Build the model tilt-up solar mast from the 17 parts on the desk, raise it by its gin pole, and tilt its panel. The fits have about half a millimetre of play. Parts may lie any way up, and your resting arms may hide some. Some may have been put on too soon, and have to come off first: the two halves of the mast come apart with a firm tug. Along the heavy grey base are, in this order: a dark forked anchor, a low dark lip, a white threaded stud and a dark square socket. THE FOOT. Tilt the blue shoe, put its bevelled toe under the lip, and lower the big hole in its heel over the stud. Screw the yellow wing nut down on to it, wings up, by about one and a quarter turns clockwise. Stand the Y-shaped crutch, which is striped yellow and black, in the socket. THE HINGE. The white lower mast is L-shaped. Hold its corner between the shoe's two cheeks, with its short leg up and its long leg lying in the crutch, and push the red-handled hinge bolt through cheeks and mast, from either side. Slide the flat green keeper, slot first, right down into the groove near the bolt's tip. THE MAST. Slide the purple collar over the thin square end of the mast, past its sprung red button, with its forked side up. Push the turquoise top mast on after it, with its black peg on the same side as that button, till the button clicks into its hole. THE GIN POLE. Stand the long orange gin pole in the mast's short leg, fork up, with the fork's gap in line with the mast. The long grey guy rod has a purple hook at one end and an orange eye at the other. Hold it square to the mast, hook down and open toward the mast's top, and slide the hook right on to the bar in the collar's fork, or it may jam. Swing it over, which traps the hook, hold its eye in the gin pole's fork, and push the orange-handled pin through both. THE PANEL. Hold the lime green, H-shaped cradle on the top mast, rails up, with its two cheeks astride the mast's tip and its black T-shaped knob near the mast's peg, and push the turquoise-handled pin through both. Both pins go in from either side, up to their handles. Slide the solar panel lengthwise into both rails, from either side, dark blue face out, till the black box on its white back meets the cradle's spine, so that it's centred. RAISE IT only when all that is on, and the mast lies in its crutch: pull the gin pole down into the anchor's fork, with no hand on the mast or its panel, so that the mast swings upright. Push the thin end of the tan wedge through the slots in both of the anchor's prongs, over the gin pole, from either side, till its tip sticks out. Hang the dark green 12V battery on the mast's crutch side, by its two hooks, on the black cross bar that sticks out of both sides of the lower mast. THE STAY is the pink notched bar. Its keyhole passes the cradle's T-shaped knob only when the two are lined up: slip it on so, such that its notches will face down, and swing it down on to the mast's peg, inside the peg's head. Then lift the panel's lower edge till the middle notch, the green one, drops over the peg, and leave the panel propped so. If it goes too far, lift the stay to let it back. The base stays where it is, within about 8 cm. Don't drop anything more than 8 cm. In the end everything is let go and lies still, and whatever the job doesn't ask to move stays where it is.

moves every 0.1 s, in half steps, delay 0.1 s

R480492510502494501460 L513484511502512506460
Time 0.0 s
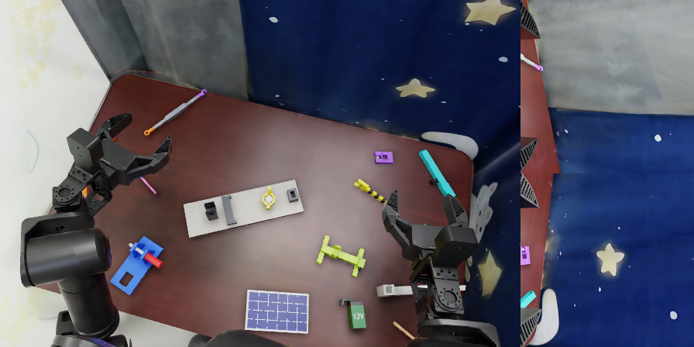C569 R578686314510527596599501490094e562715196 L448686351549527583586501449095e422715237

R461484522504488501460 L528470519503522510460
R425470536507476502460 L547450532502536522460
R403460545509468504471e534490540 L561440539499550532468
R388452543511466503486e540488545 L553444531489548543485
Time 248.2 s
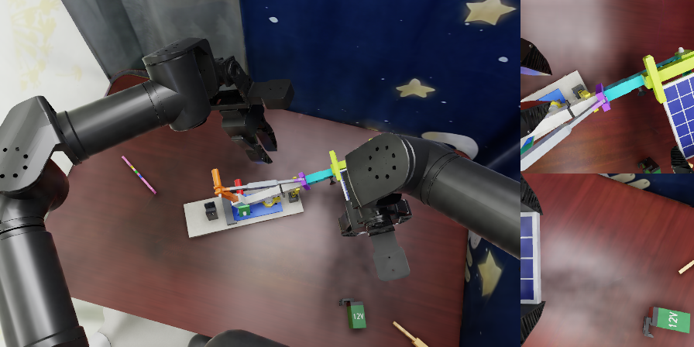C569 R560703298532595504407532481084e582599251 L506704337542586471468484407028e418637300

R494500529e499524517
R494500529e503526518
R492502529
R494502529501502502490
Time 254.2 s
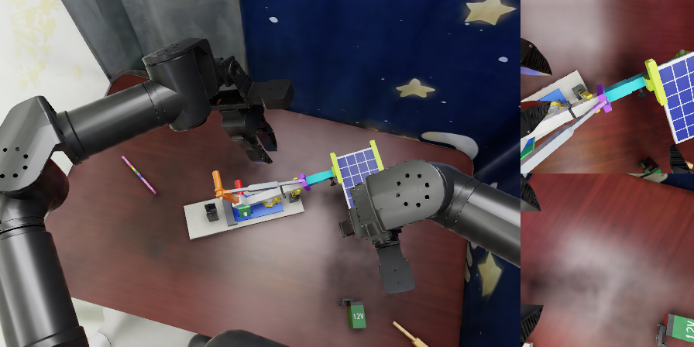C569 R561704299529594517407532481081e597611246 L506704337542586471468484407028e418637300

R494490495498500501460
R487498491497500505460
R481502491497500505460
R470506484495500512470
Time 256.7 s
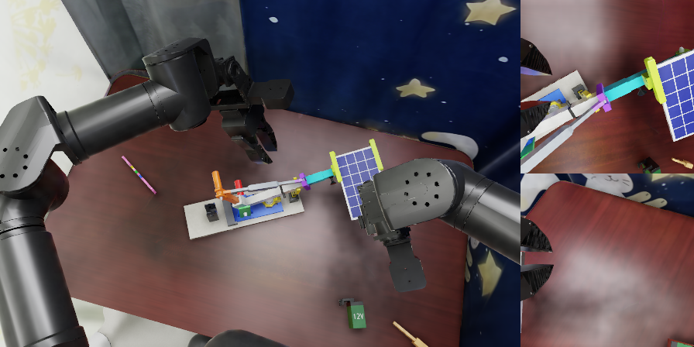C569 R568700301536591520409539483013e598608244 L506704337542586471468484407028e418637300

R490508495
R490508495
R492510488497500505514
R493510483
R494508479499500502496
R498506480498500501491
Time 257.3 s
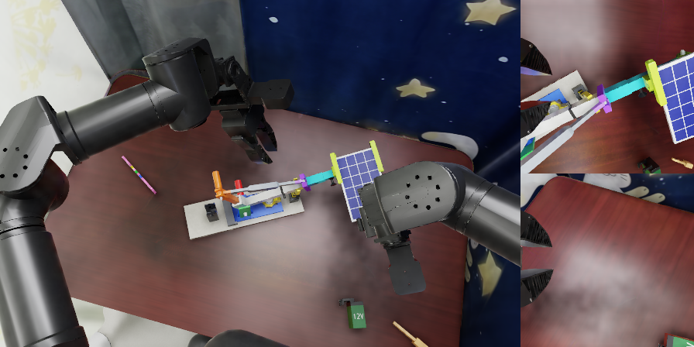C569 R566701299534592519409537483023e598608243 L506704337542586471468484407028e418637300

R493502483496502501493
R485500485495504504500
R476500490493502504500
R471500494493502504500
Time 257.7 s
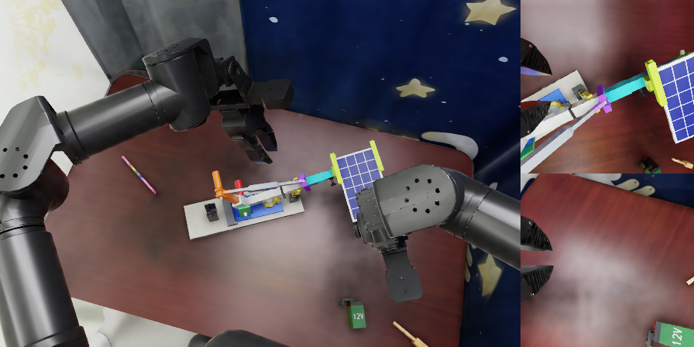C569 R564701295532594515408534483015e598608243 L506704337542586471468484407028e418637300

R472500498493502504500
R474502497493504504500
R485502498
hold
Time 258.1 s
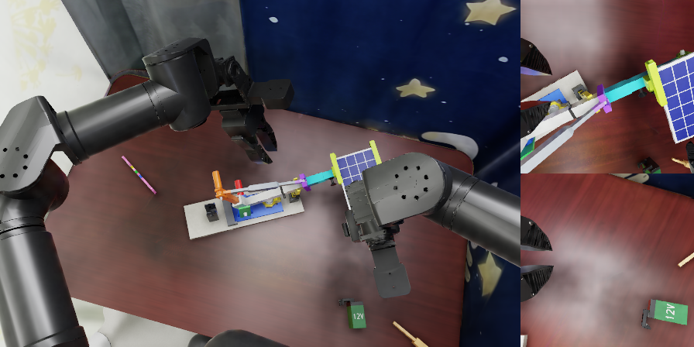C569 R558701294529595510406531483015e595607246 L506704337542586471468484407028e418637300

hold
hold
R506500507504498499500
R510502514508494498500
R508502512508494500500
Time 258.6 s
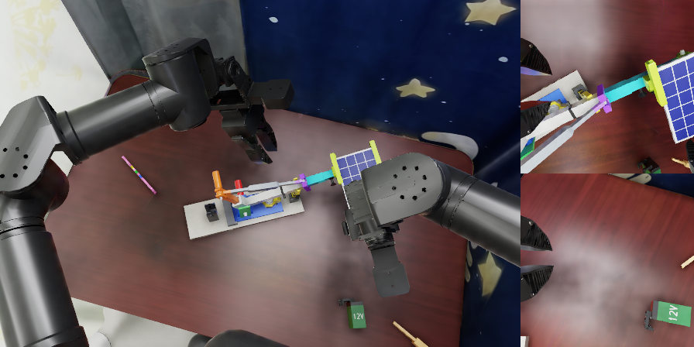C569 R559701296530595512407532483015e595608246 L506704337542586471468484407028e418637300

R505502511506496500500
R503500510
R498500509
R499498513
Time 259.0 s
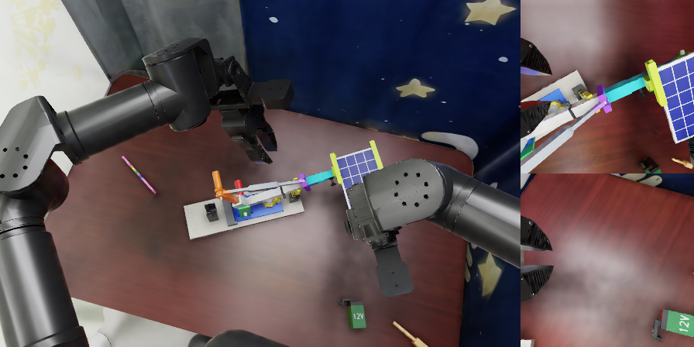C569 R560702298530594516407532482015e596608246 L506704337542586471468484407028e418637300

R498498513
R498500513
R497500511
R497498511
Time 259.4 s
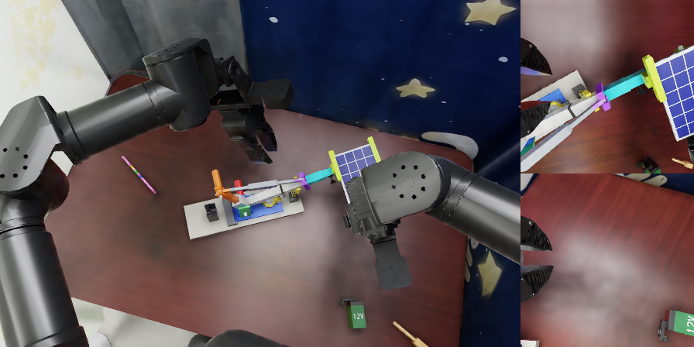C569 R560702300530594516407532482015e595608247 L506704337542586471468484407028e418637300

R498498513
R498498515
R498496515
R497496518
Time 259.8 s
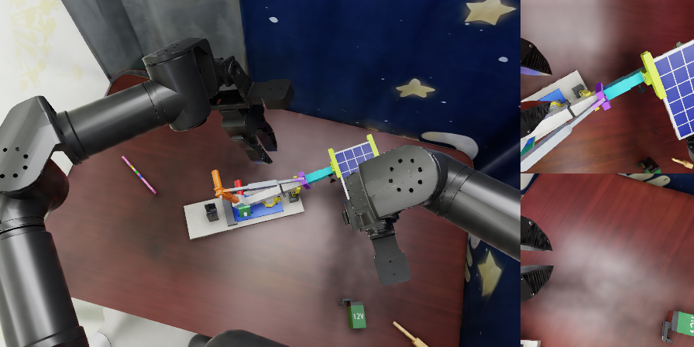C569 R559702301530594515407532481015e594609248 L506704337542586471468484407028e418637300

R497496518
R499498513
R500498508
R500498506
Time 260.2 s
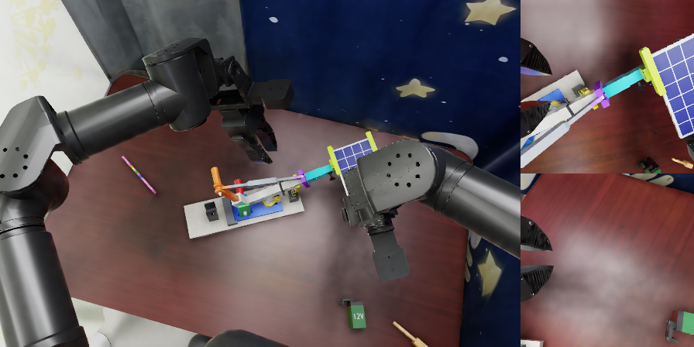C569 R559701303530594515407532481015e593609249 L506704337542586471468484407028e418637300

R500496508
R500496508
R500498506
hold
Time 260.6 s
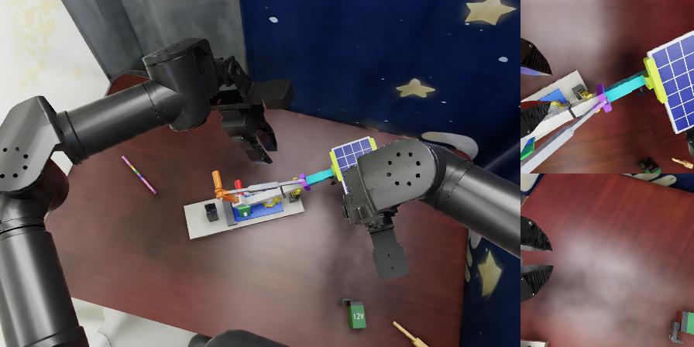C569 R559701304530594516407532482015e592609249 L506704337542586471468484407028e418637300

hold
hold
R497500505
R497500511
R496500516
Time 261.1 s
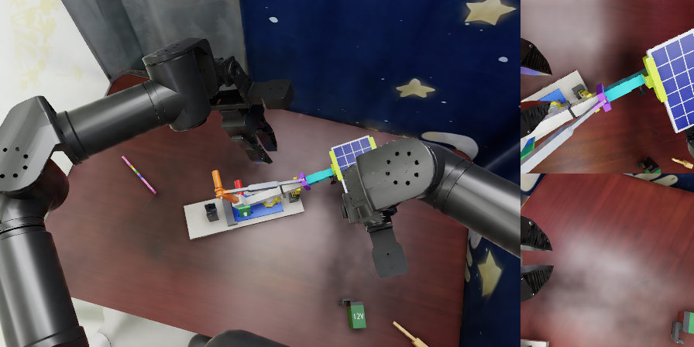C569 R558701305530594516407532482015e592609250 L506704337542586471468484407028e418637300

R497500518
R497500518
R497500518
R498500513
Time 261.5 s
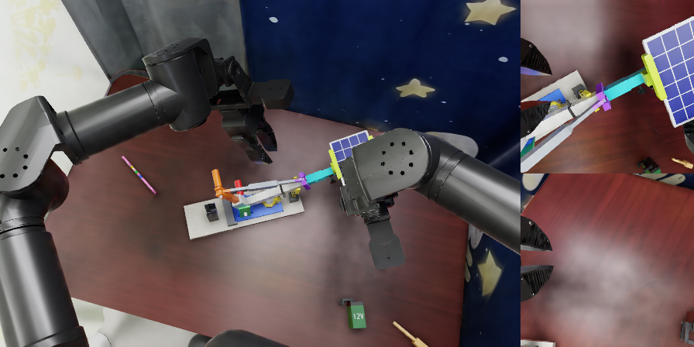C569 R558701308530594516407532482015e590609252 L506704337542586471468484407028e418637300

R497500511
R499500511
R498500509
R498500507
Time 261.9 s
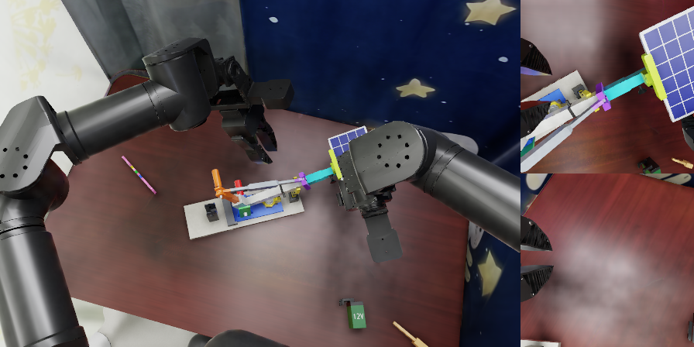C569 R557701311530594516407532482015e588610253 L506704337542586471468484407028e418637300

R498500507
R499500504
hold
hold
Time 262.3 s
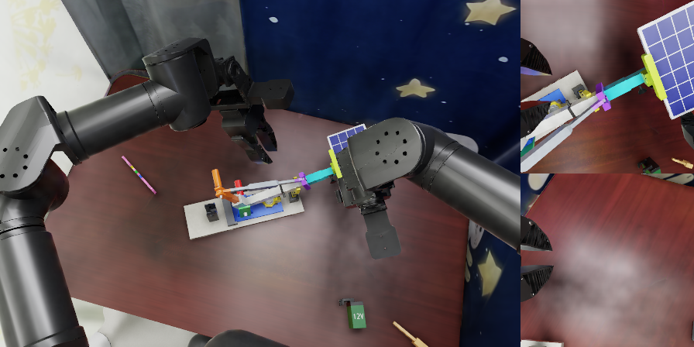C569 R557701312530594516407532482015e587610254 L506704337542586471468484407028e418637300

hold
R501500502
R499500504
R498500507
R498500507
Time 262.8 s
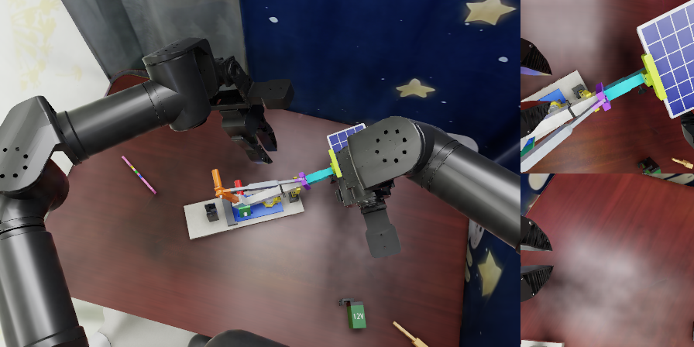C569 R557701312530594516407532482015e587610254 L506704337542586471468484407028e418637300

hold
hold
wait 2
R502500493 L494494495505510503500
R505500482 L490490493508522506500
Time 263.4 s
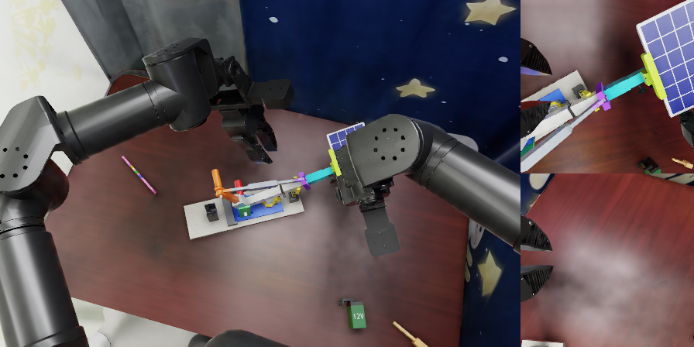C569 R556701313530594516407532482015e587610254 L506704337541587471467485407028e418636300

R518498468496498501500 L472472483513538511500
R528498459494498502500 L458458477518550513500
R561500453483492507507 L446440470523558514500
R590502451470486511507 L436432466523562516500
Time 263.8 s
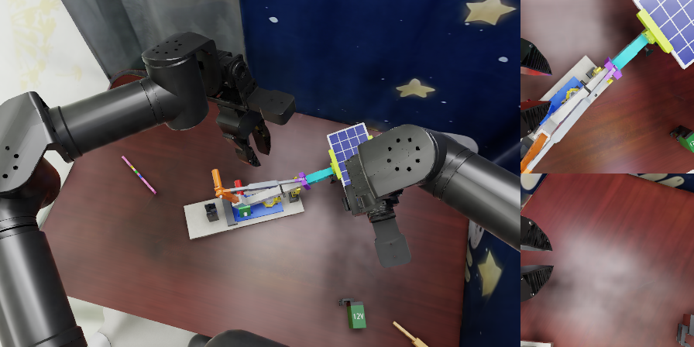C569 R561701306527595513407530478016e591610251 L499698333524593471441491420028e417631299

R597500447462486507506 L431434464524564518500
R584500436459482502500 L431442464523562516500
R556500442466482497500 L443466469521558515500e468482482
R534500451476486497500 L453486474521554515500
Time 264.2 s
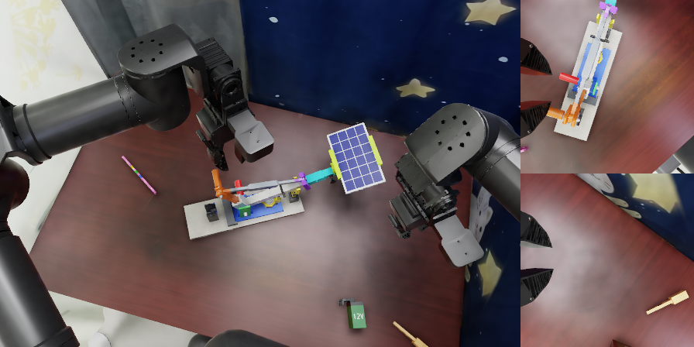C569 R579700294525596490411519459022e595614250 L485686326501598482412492454028e410623295

R520500455480486495500e469454501 L472500481513538511500
R522496454481484493500 L484506488508524506500
R521498436478476490500 L490506495503512503500
R519502415472470489500 L495502497e500476494
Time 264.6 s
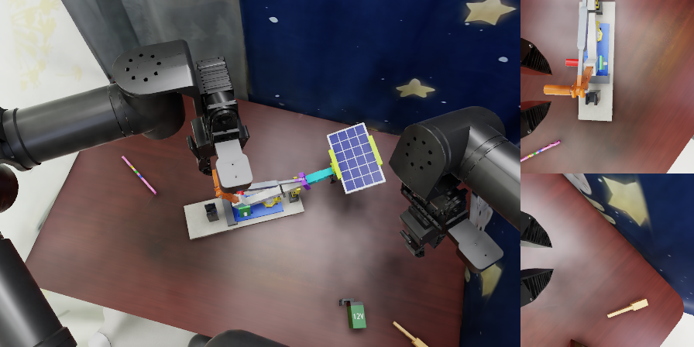C569 R583701284529593479417514446022e591608250 L480686323491599492403489477028e407622293

R506512392472460489500 Le504470491
R499522375476454490500 L497498503
R486548379484464501500e496470480
R475568393492474507500e492476488
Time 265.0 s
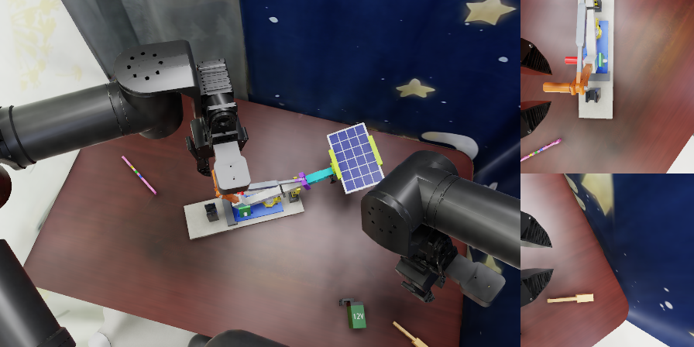C569 R584705263541587474436508424022e590604248 L479686323490599492403489477028e408619292

R474580424499494511500
R470590453503512518500 Le504476493
R479570477503518516500 Le506472492
R485546485499516513500 L499496502
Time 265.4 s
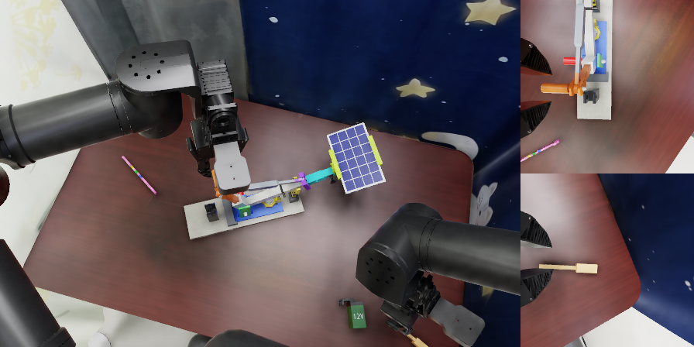C569 R577722251533591476437502423022e592605248 L479686322491599492403489477028e408617292

R493524498502508506500
R499508496
hold
R501500496
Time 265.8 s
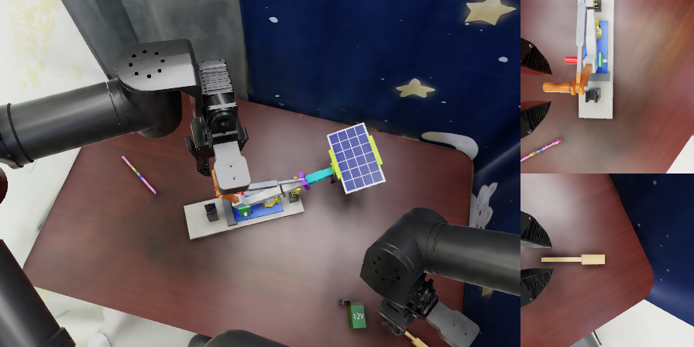C569 R576726251528593475433501426022e594609248 L479686323490599492403489477028e408616292

R501500496
hold
hold
hold
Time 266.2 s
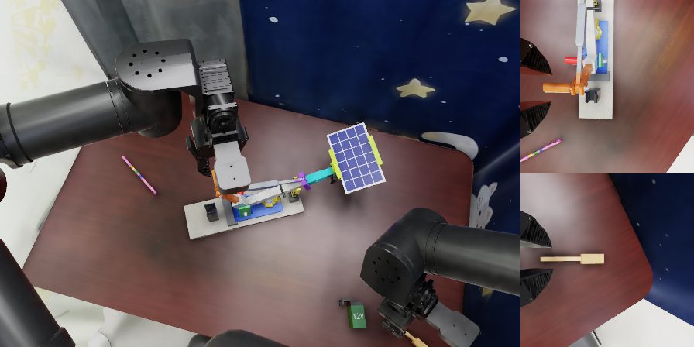C569 R576726250528593475433500426022e595609248 L479686323490599492403489477028e409616291

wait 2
R507518494 L498522499
R511536488 L495544497
R515548481 L491556492
R515550481 L491556492
R512538484 L494542493
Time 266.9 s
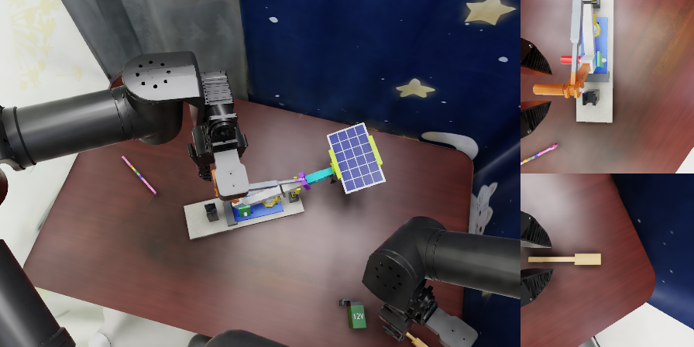C569 R578734248529593475433501426022e596614249 L479693322491599493403490477028e408618292

R508526491 L494532493
R504512499498500501477 L497516497500500500472
R502504499498502499477 L498508499500500500472
R501500502499500498486 L498502499500500500480
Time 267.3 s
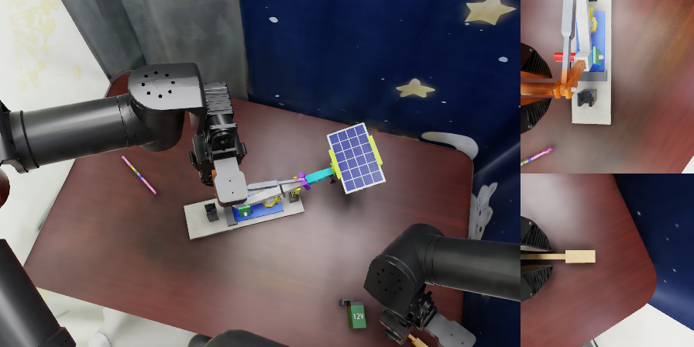C569 R580738246528592474433500426010e597617249 L478698322491599493403489478017e408619292

R501500502502500499495 L498502499500500500488
R501500502500500500495 L498502499500500500488
R500500500500500500495 L500502500500500500488
L501502496
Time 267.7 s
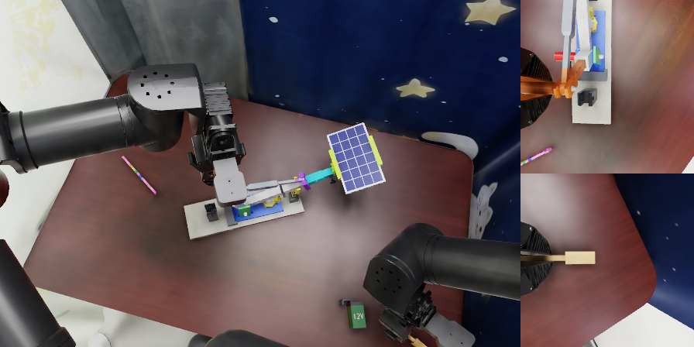C569 R580738246529592474433500426005e597617250 L478698322491599493403489478013e407620292

L500502494
L502502491
L502500491
L502500493
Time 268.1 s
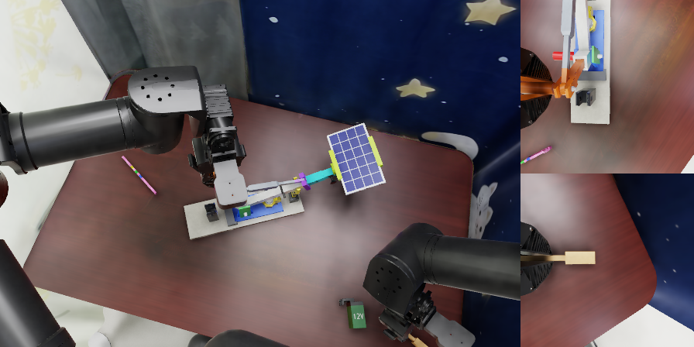C569 R580738246529592474433500426005e597617250 L478698321491599493403489477013e407620292

L503500495
L501502496
L501502496
L501500496
L501500496
L501502496
L501502498
hold
L490506495
L481510491499500498490
L465522487501500496490
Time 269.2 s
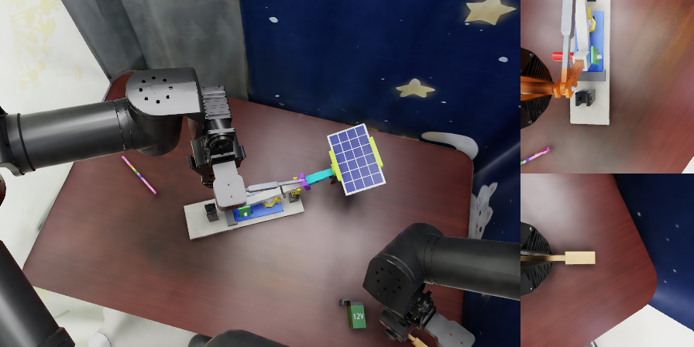C569 R580738246529592474433500426005e597617250 L478699320492600494403491477013e405620291

L453530482501500496490
L449540481498500494490
L452544485498500494490
L459544487499500496490
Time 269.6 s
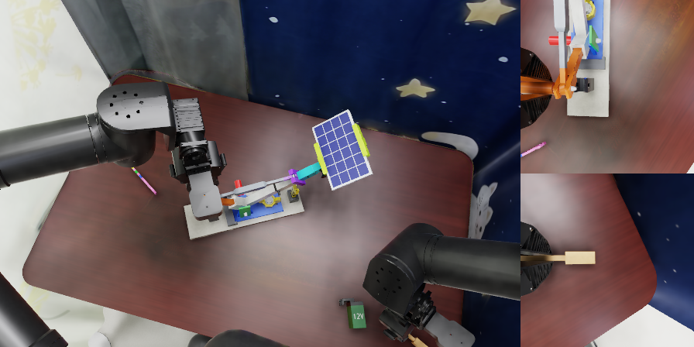C569 R580738246529592474433500426006e597617250 L470704318497600495403496477013e396624287

L468542489499500496490
L479532492
L483526492499500496490
L488520495e483522490
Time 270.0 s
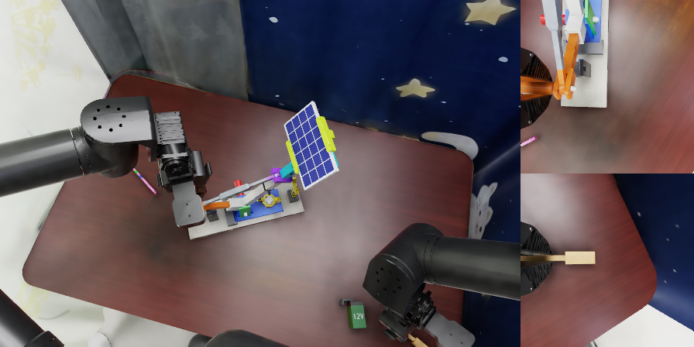C569 R580738246529592474433500426006e597617250 L464711317500600496403499477013e390628283

L490520495
L494512495
L499506496
L499502498
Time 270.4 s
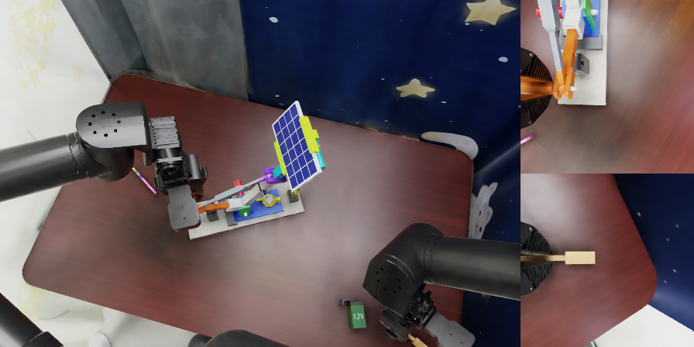C569 R580738246529592474433500426006e597617250 L462713316501600496403500477013e388631282

hold
hold
hold
L496510501501500498490
L492516502
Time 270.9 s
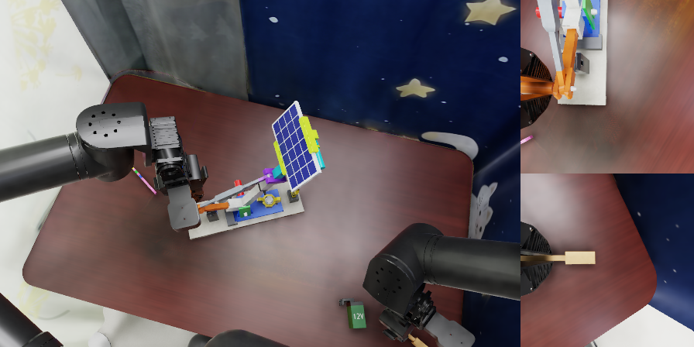C569 R580738246529592474433500426006e597617250 L462714316501600496403500477013e388631282

L492520502
L493520504499500498490
L492522502
L494522502501498496490
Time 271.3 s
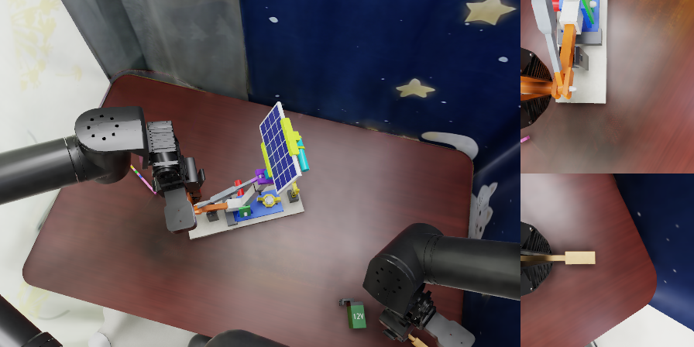C569 R580738246529592474433500426006e597617250 L461717316502600496403501478013e387632282

L494520502
L494518502
L496518501501500498490
L498520501
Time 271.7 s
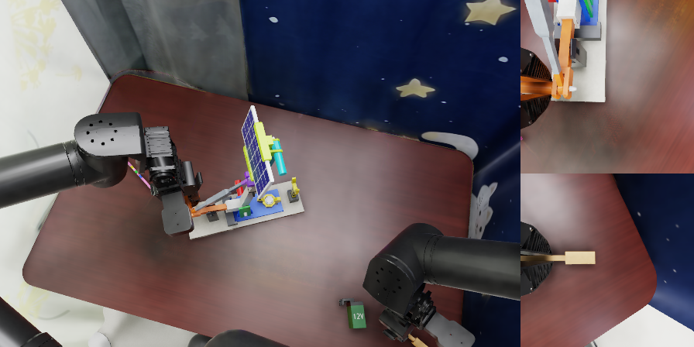C569 R580738246529592474433500426006e597617250 L460721316504600496403503477013e386634281

L498520499501500496490
L498520499
L499518498
L499516498501500498490
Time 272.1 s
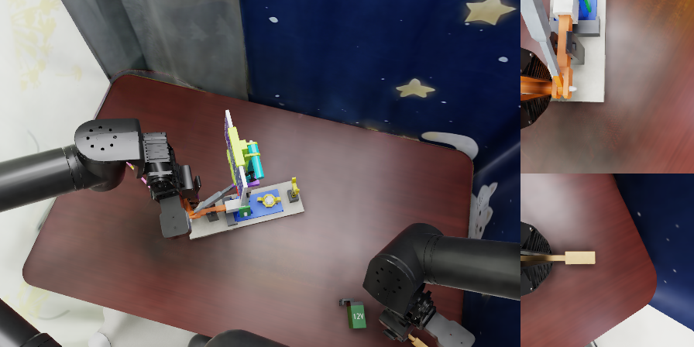C569 R580738246529592474433500426006e597617250 L459725316507600497403506477013e385636280

L499510498e494512495
L499504498
hold
hold
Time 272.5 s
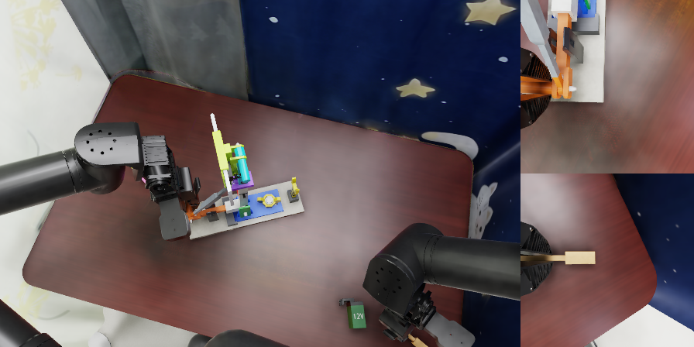C569 R580738246529592474433500426006e597617250 L459727316508600498403507477013e384637279

hold
L501500498500500500514
L501500498500500500512
L499500498500500500509
hold
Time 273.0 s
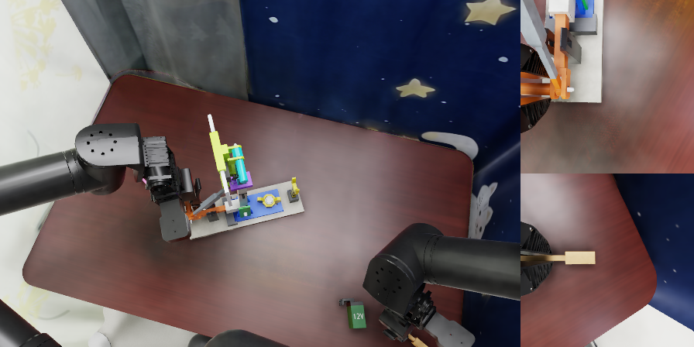C569 R580738246529592474433500426006e597617250 L459727315508600497403507478021e384637279

hold
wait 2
R497484505499506502495 L496482514
R494468508499514502495 L493466525
R482456532500538506495 L485468542508520493500
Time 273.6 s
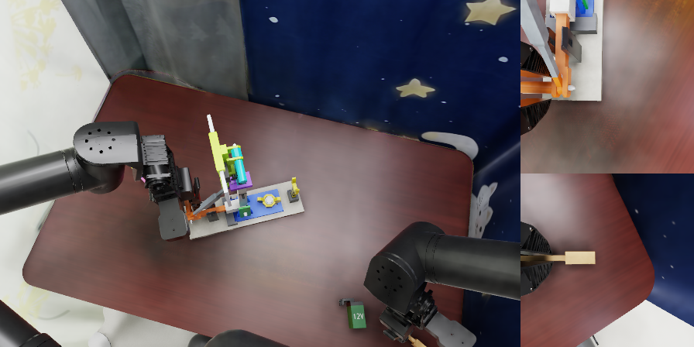C569 R579736246527592472430499428006e597616249 L459726316508600496403507478023e384637279

R469452551498558513495 L480480552518540489500
R463448575499568513495 L482474559524548483508
R457444583498570513495 L489462563527552480508
R453442597497570511495 L499446569531550478506
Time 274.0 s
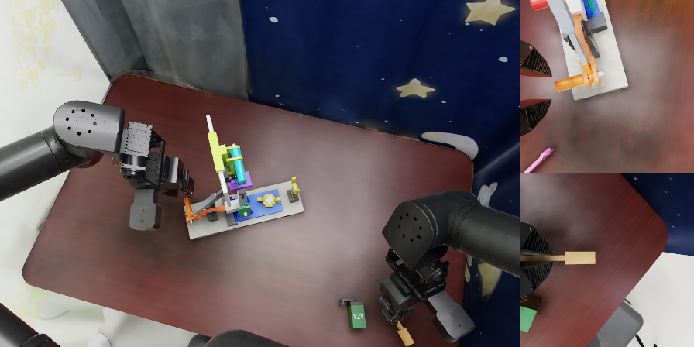C569 R570726256504592462407489464006e596611247 L456721325518598505402518511026e384636279

R450442602497572511495 L509434568531550477500
R451446604499568511495 L520424563529548479500
R453448603498564509495 L528422561530544481500e511494509
R455452596496558509495 L539416557529542483500e515494515
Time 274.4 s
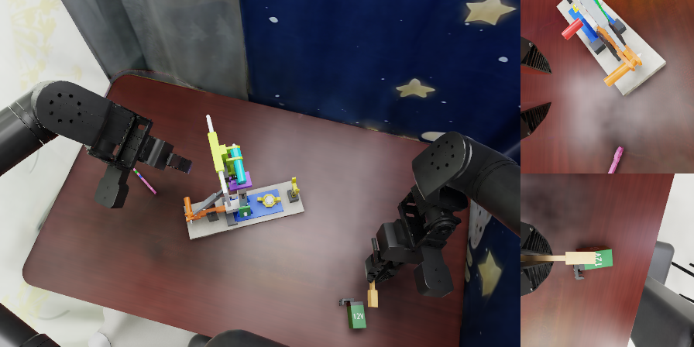C569 R557713275474590464404478515006e588607251 L459708337537592514418526551030e385633279

R463458590496554507495e477500515 L545418554527542486500
R466462583497552505495e491500505 L553414553528544490500
R461466580498550507495 L554412551529544494500
R456462579496548509495 L564404550529548500500
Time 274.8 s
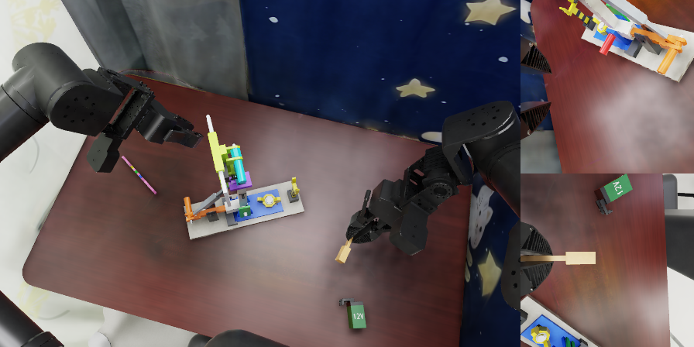C569 R546704294454586477420472553006e582606254 L468692347550585517442519579030e389630283

R458464579496550509495 L571400550530550504500
R454460586495558510495e507478481 L578398548530554510500
R445456591493564510495e514474475 L578404546530556516500
R433446592496566516495 L581414537528556525500
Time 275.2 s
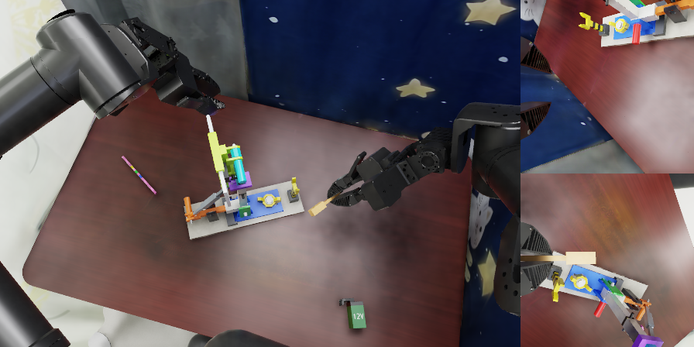C569 R536696314443582496452470582005e579602254 L483673357552584513477499597030e402620289

R434448590496566516495 L577424528525554530500
R442456581496568514495e488466479 L573446508525554535500
R446460574496568514495e494472479 L566466491524552539500
R448460559497562518495 L549504455519544530500
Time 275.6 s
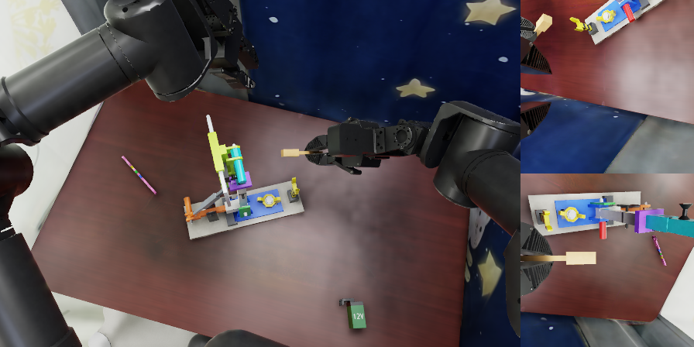C569 R525686334440576526504470595005e576594249 L499661359536593510521481596030e420609293

R456468548496556514495 L529530429518534520500
R471482529496540509495 L509536439511520509500
R479486514499524504495e515502494 L502524456505510503500
R493494506499512502495e526510497 L497508482
